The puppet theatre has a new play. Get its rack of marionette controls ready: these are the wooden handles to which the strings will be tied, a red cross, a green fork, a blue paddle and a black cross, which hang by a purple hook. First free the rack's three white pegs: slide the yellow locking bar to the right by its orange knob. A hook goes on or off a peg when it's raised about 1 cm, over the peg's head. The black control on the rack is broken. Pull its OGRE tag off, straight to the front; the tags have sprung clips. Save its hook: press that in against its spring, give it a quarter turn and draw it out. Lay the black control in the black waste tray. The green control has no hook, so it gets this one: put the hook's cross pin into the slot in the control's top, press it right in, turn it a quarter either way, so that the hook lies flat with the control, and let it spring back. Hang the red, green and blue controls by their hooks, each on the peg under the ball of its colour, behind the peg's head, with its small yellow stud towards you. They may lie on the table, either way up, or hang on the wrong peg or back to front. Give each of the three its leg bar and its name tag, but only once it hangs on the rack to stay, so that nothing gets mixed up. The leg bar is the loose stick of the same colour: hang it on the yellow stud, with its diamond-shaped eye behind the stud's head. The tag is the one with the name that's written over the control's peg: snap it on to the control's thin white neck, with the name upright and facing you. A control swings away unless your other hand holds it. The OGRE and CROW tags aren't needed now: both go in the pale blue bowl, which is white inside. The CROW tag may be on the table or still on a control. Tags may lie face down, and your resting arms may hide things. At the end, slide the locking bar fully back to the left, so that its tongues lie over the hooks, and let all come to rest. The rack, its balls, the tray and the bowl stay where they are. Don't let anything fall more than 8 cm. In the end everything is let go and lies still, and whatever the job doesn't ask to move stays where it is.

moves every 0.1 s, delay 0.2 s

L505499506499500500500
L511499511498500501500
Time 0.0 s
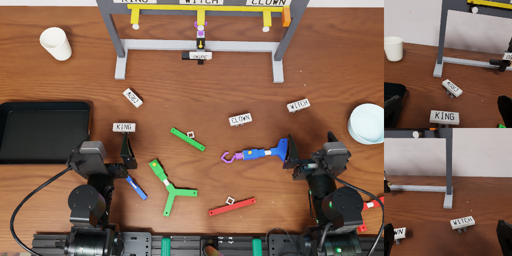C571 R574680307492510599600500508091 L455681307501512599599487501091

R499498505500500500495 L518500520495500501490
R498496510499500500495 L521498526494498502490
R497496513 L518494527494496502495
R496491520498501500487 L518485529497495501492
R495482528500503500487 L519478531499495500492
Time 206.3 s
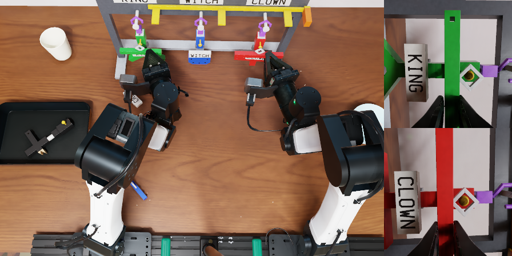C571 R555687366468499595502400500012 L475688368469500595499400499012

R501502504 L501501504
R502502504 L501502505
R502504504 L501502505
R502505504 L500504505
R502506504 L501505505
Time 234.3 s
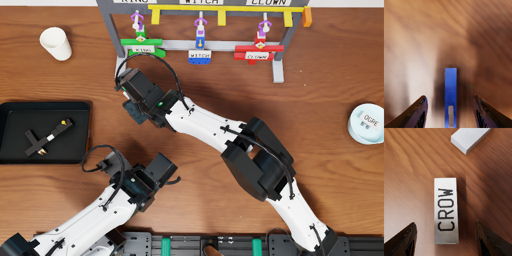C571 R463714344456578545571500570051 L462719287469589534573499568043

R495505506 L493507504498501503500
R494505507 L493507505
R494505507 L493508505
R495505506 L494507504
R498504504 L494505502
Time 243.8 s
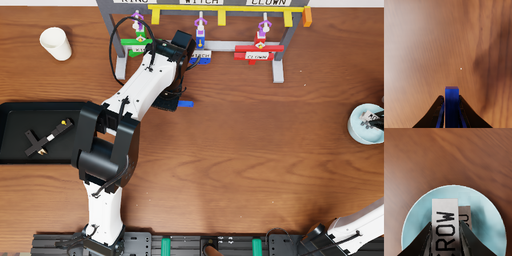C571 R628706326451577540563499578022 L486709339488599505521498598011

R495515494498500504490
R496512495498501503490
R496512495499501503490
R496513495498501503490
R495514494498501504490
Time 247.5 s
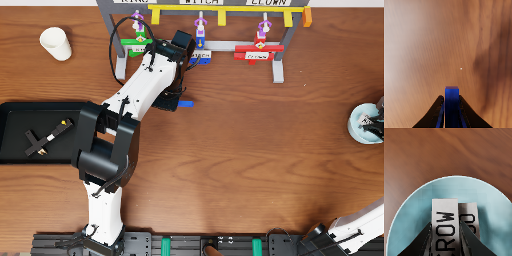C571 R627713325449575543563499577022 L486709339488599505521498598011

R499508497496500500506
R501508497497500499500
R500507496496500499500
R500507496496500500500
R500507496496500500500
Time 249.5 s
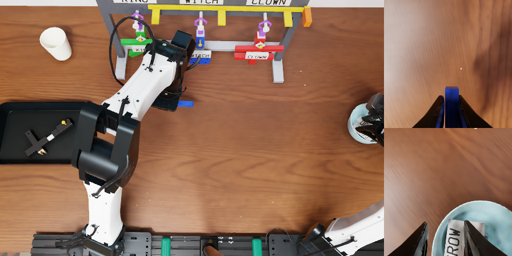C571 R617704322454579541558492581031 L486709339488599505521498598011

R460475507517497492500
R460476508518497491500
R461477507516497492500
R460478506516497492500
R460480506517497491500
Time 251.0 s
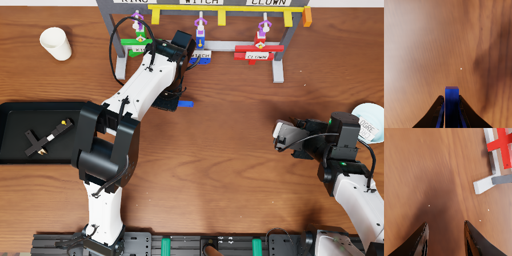C571 R568705322472565570523434571032 L486709339488599505521498598011

R469483505515500492500
R466482507517500492500
R469484507516500493500
R470488505514501492500
R468487505515501492500
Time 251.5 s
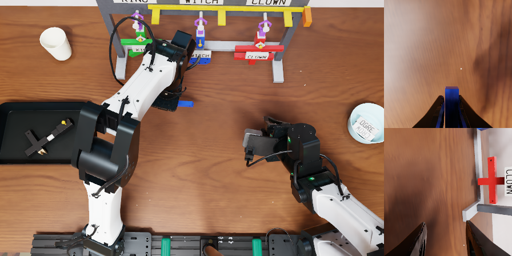C571 R551705322473555579507420559034 L486709339488599505521498598011

R469485506515500493500
R469486505515500492500
R466485506516499491500
R467484506515499491500
R465481508516499491500
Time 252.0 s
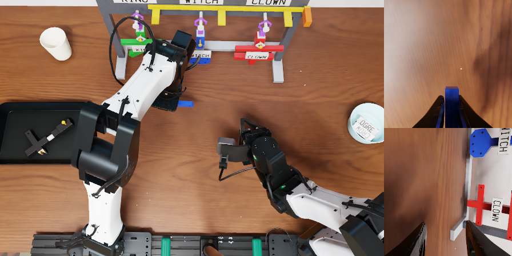C571 R536706322476546585494411546034 L486709339488599505521498598011

R458474511519498492500
R457472513518497494500
R456474511518497493500
R457474511517497494500
R457475510516496494500
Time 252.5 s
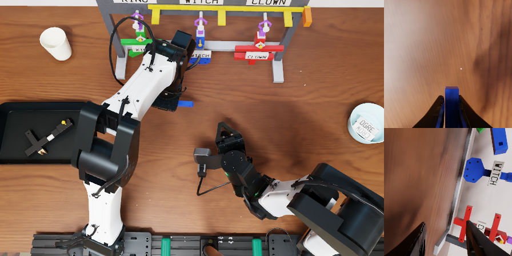C571 R523708321477536591477408531034 L486709339488599505521498598011

R468475509513498497500
R471475508512498499500
R472475507511498500500
R471476507510497500500
R473476507509497501500
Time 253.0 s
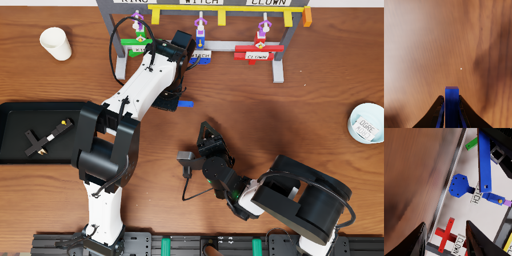C571 R513708322477527594466408518034 L486709339488599505521498598011

R475475507509497502500
R475475506508497503500
R476476505507497503500
R476475505507497504500
R476475506508497505500
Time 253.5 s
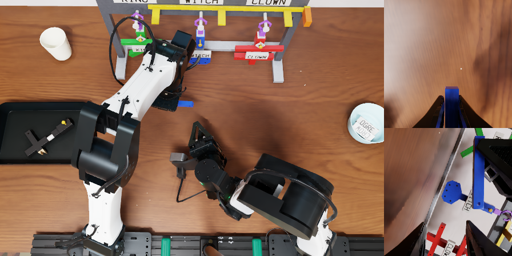C571 R509708322476524594460409513034 L486709339488599505521498598011

R479475506507498505500
R482477505505498505500
R483476505505498506500
R483476505505498507500
R483476505505498507500
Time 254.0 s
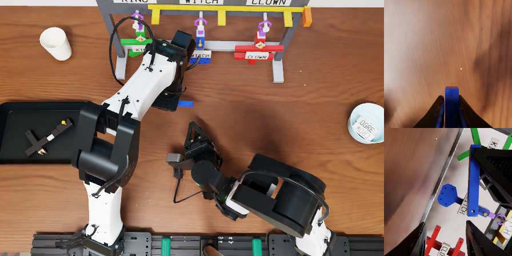C571 R507708322476522595458410510034 L486709339488599505521498598011

R484476505504498507500
R487479503504498506500
R492484502503499505500
R494487501502499504500
R496489501501499503500
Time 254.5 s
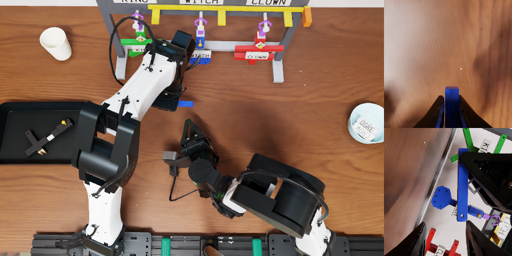C571 R504705323475518595461408507034 L486709339488599505521498598011

R498492500
R499497500
hold
R500503500
R500503500
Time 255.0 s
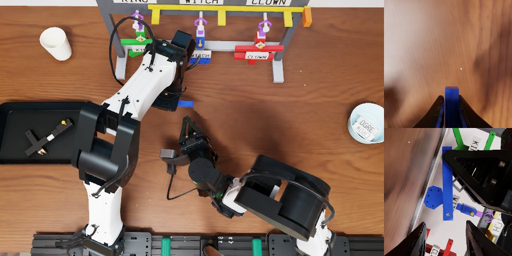C571 R503702324474516595464407506034 L486709339488599505521498598011

hold
hold
hold
R500501504
R499500508501499500500
R497499516502498501500
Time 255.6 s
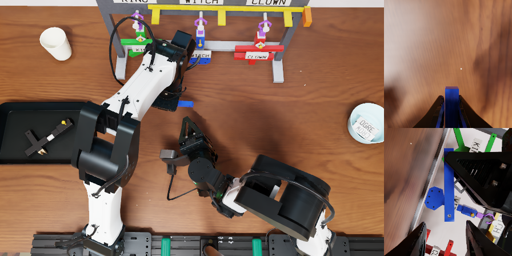C571 R503702324473517595463407506034 L486709339488599505521498598011

R498501522503498500500
R499505519502498499500
R498511516500498496500
R497510514500498497500
R497509515500498497500
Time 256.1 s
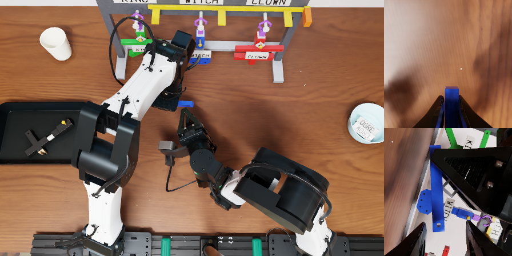C571 R501700330471513595466406502034 L486709339488599505521498598011

R499511511500499497500
R500512510499499497500
R500512509499500497500
R500511511499500497500
R500511511499501497500
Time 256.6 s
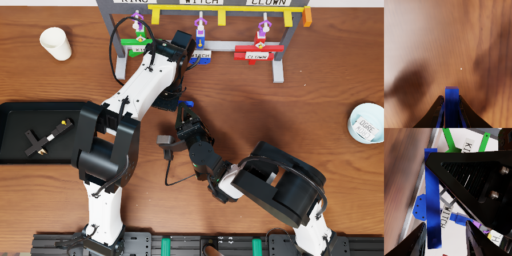C571 R499700334469512594467406501034 L486709339488599505521498598011

R500511509
R500511508
R501510507
R502510505
R502510504
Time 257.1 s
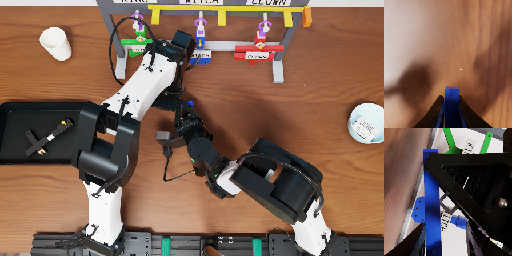C571 R499700336469512594467406501034 L486709339488599505521498598011

R502510504
R502510504
R502510504
R502509502499500498465
R502506501500500498465
R500500500501500500487
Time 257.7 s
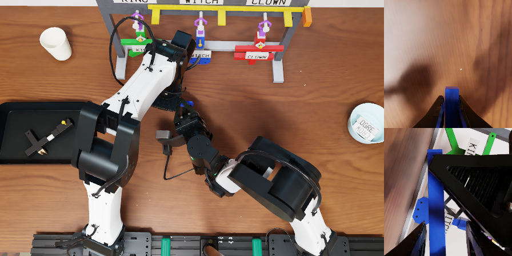C571 R499703337470514594464407503013 L486709339488599505521498598011

R500500500501500500488
R501500500501500500488
hold
hold
hold
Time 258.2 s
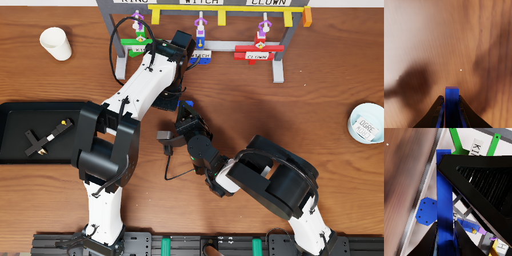C571 R499703337470513594465406502013 L486709339488599505521498598011

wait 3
L500500500500501500521
L500500500500501500521
L500500500500501500515
hold
hold
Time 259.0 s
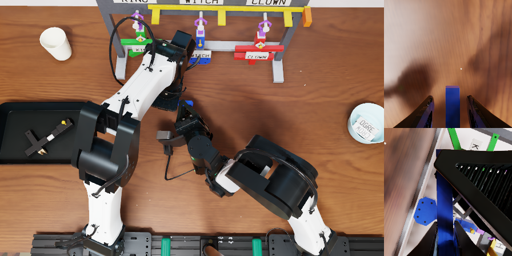C571 R499702337470512594464407501013 L486709339489599505521498598031

hold
hold
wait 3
L499496500
L500492500
L501480500
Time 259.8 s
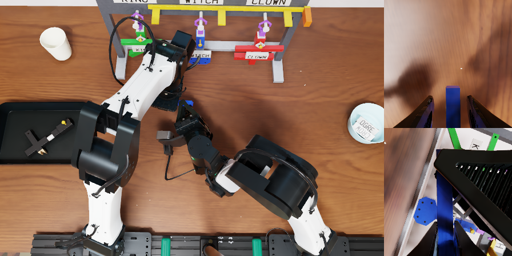C571 R499702337470512594464407501013 L486709339489599504522498598031

L503468502
R503498503499499502490 L503458506508501499500
R507494508499498504490 L500456505513502498500
R513485517500495509490 L494457503519505498500
R515475523501492515490 L487461500523507499500
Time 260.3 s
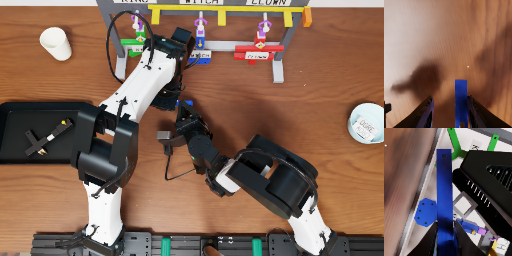C571 R500703339469513594465406502013 L485703337487599503522500598031

R507473516502492514490 L488474498517506501500
R503467516503489517490 L485480496515506503500
R504464518503487518490 L484483498516506503500
R504465517503488517490 L484483497515505503500
R505462521504488518490 L483477497518506503505
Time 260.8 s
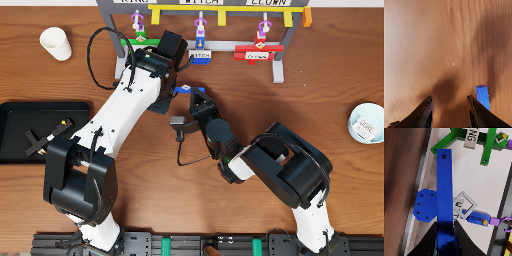C571 R508700348463511592479402504013 L482695335491596526529477593031

R502460523504487519490 L480476497521507503505
R500461525505489516490 L476475495522508503500
R498464524506491512490 L473474495523508503500
R494472516505493508490 L473476495522508504500
R495479512504494505490 L474478494522508505500
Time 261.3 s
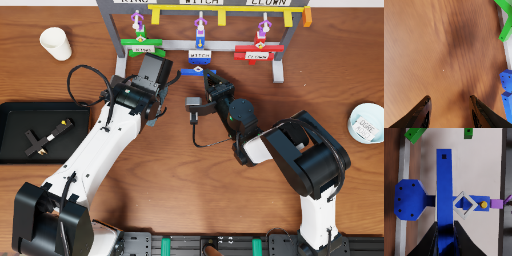C571 R515693359456504590496400503013 L476688333496585553538452579035

R495485509503495503490 L475479494521508505500
R495486507503497502490 L476479493521508504500
R494488506503497502490 L484485496514507503500
R494488504503498502490 L489487495512508503505
R494488504503498502490 L491488497512508502505
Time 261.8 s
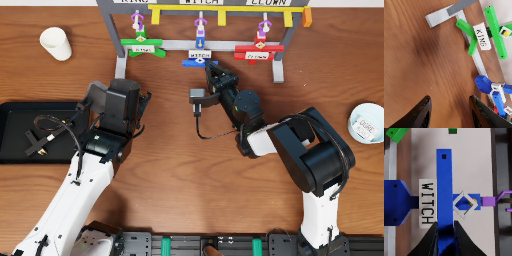C571 R515691361453502588499400502013 L466681331498566575545433559035

R495488505503498502490 L491486496513507501500
R495488504503498502490 L494487497510506501500
R496491503503499501490 L496489497508506500500
R497495502 L496490498508505500500
R498497501 L496489498509505500500
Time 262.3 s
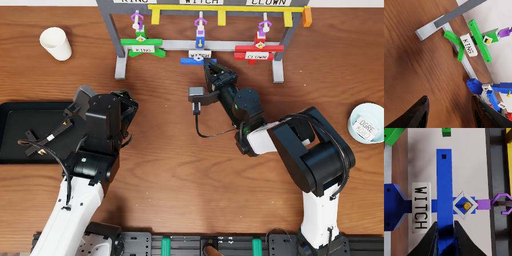C571 R514689362451500587501400501013 L462678329501555583550428547040

R499498500 L496488498510505500500
L496488498509506500500
L498490498507505500500
L501491499505504500500
L502493500504503500500
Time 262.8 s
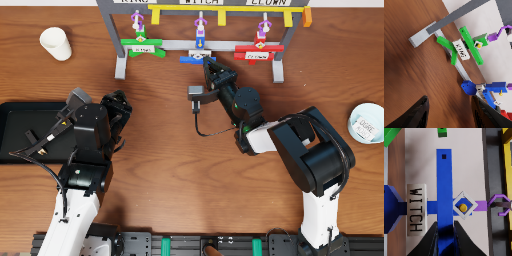C571 R514688362451499587501400500013 L460676329504547588552423538040

L501493501503502499500
L500493500503502499500
L500492500503501499500
L501493500
L501496501
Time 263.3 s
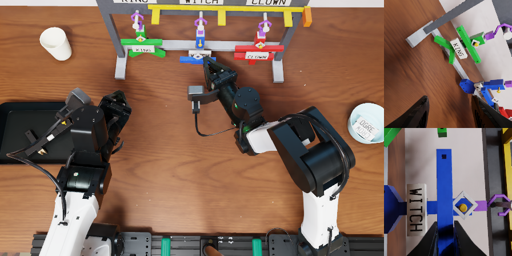C571 R514688362451499587501400500013 L460675328506545589552423536040

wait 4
R500501501
R500501502
R501500504
R501500506
R501499508
R503500509
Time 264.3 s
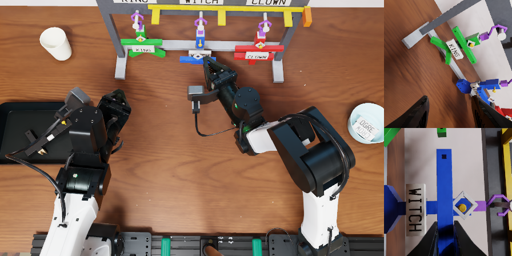C571 R514687362451499587501400499013 L460675329507544589552422534040

R504501509
R503502509
R502503509
R502503509
R502504507
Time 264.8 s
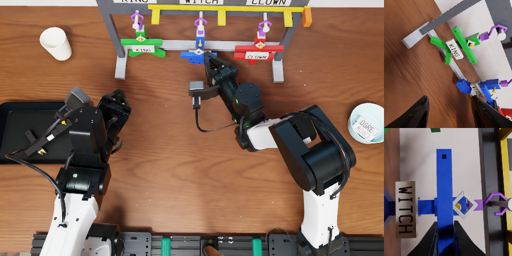C571 R514686365451497587502400498013 L460675329507544589552422534040

R502504505
R501504504
R502504504
R502504504
R502504504
R501503503
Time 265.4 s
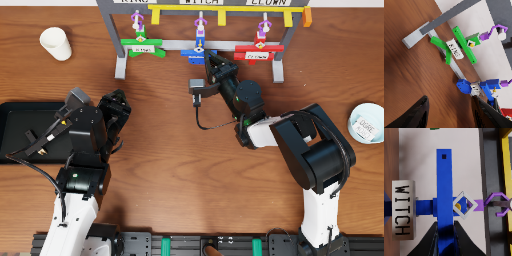C571 R515686366451498587501400498013 L460675329507544589552422534040

R500502501
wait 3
R500500501
hold
R501501502
R502501502
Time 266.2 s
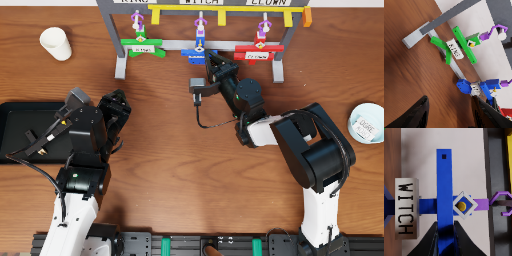C571 R515686367451499587501400499013 L460675329507544589552422534040

R502501503
R501500503
R501500503
R500500503
R500500503
